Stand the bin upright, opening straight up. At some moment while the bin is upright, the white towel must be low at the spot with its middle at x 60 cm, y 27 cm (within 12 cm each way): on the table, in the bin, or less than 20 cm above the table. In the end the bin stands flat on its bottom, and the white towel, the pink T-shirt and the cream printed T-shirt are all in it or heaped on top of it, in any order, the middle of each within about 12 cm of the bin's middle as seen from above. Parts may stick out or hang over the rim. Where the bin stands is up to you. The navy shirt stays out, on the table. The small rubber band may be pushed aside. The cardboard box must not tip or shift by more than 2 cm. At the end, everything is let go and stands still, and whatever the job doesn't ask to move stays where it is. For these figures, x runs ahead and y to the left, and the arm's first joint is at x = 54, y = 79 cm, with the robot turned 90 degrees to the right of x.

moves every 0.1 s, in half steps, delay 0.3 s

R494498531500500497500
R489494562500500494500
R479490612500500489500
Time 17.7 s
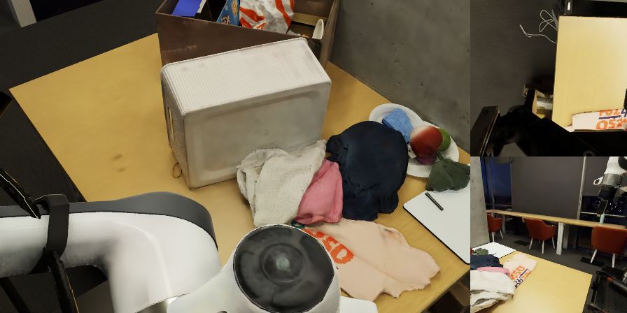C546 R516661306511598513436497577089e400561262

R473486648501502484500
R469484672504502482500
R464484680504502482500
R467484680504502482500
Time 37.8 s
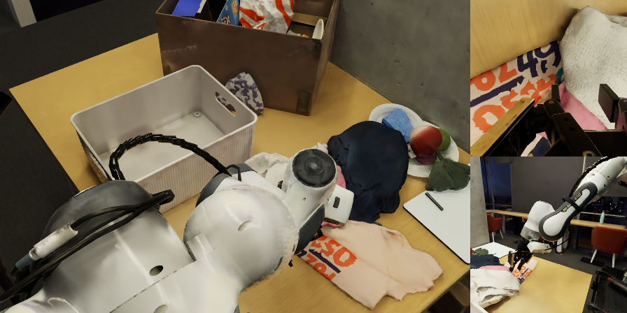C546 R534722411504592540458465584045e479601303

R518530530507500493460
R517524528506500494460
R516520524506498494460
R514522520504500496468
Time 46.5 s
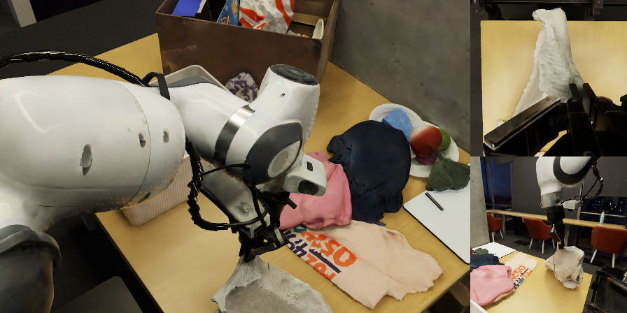C546 R504683365483597481438504578009e445568294

hold
hold
hold
hold
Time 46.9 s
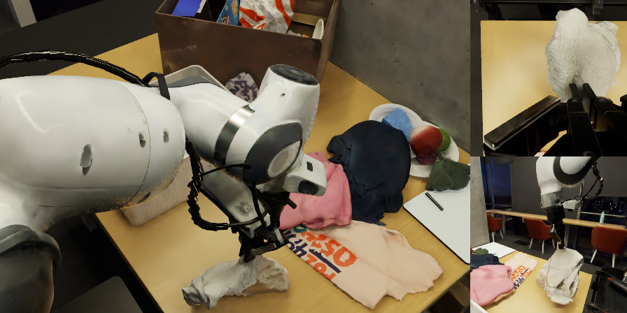C546 R504683365483597481438505578009e445568294

hold
hold
hold
hold
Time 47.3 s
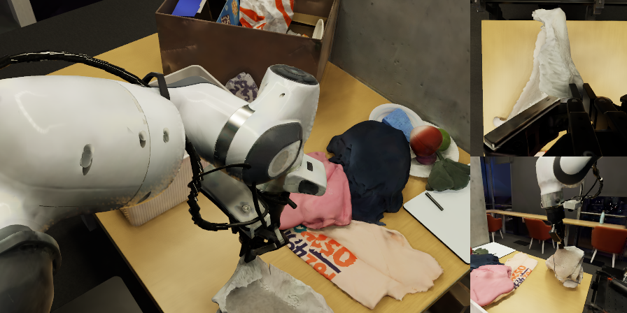C546 R504683364484597481437505578009e445568294

hold
hold
hold
hold
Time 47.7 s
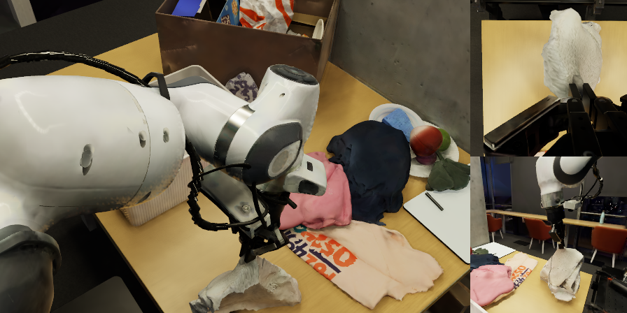C546 R504683364484597481437505578009e445568294

hold
hold
hold
hold
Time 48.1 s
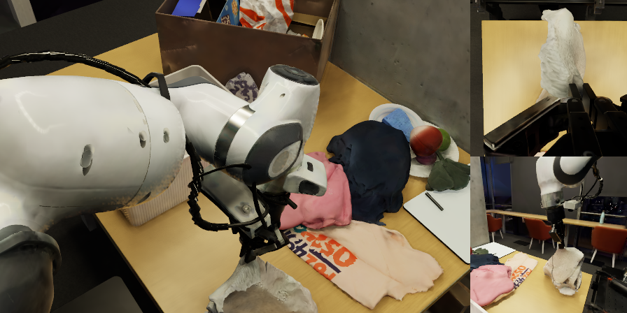C546 R504683364484597481437505578009e445568294

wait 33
R490476516503500500491
R482450530504500501491
R470416549507502504491
R460394562508504506491
R457380571508504506491
R456378572508504506491
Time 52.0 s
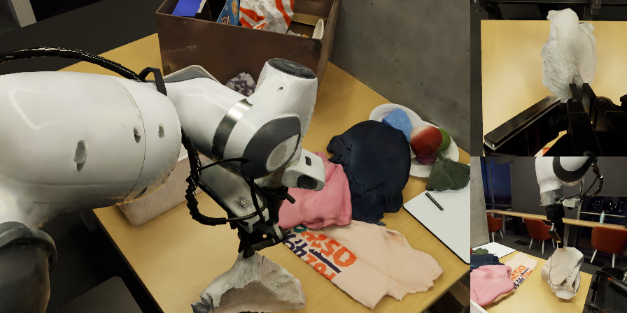C546 R503680366484597481437504578009e443567294

R457382573510504507491
R460386573510504507491
R462390575511506509491
R462390578511506509491
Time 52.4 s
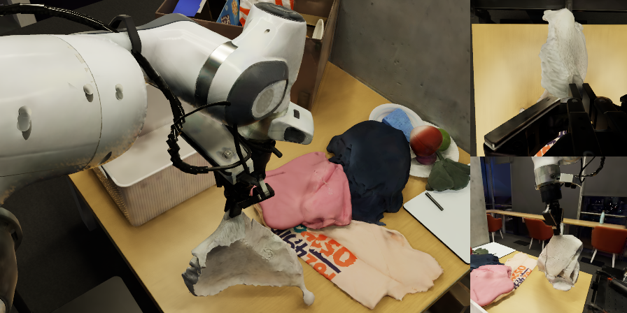C546 R497663376482597485438501578009e438565294

R457398585513506510491
R453406592514506511491
R446422605516506513491
R443438616516506516491
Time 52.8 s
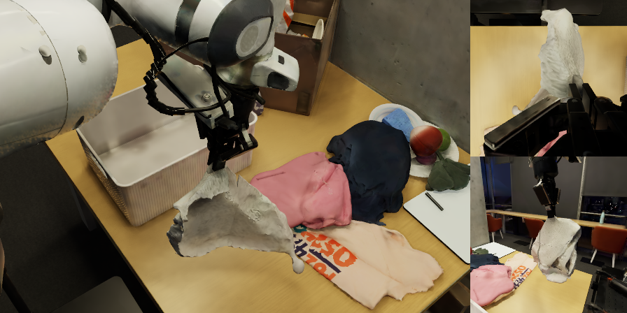C546 R490645387481598489439497579009e436565296

R439460626517506517491
R436478631516508518491
R433494634517508520491
R433502637518508518491e544540561
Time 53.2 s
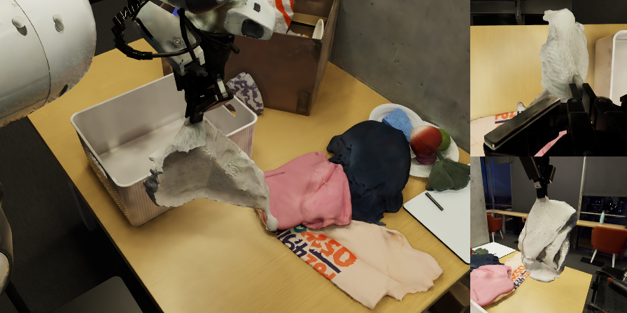C546 R480631400480598496441491580009e436566298

R436508643521508518491e538542564
R436510646523510517491
R437510647521510516491
R439510646521510516491
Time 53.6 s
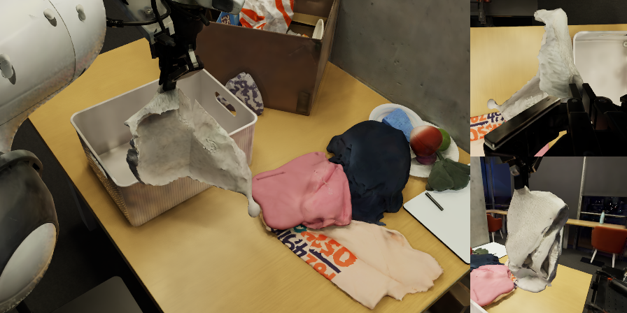C546 R468628416475597502443483581009e440569304

R439510646521510516491
R440510647521510516491
R445520646520510514491
R447530646518510513491
